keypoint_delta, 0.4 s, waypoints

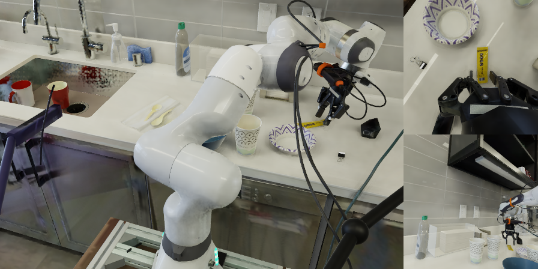R 420 765 1151, -34 93 -11, -26 2 97, 52. Camera 790, 0 58 81, 100 1 0

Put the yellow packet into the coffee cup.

R506512506505504501502501509
